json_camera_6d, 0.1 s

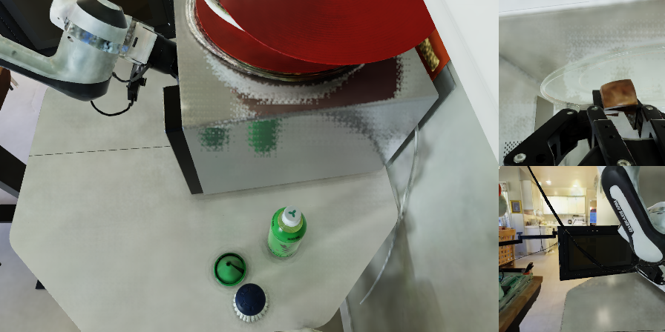R -84 -207 806, 81 29 51, 2 -89 46, 24. Camera 743, 0 -45 -89
{"arm": {"position": [-0.084, -0.207, 0.806], "rotation": [-0.587, 0.362, 0.724, 0.024, -0.886, 0.462], "gripper": 0.024}}

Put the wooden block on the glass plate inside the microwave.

{"arm": {"position": [-0.065, -0.205, 0.818], "rotation": [-0.599, 0.352, 0.719, 0.020, -0.891, 0.453], "gripper": 0.000}}
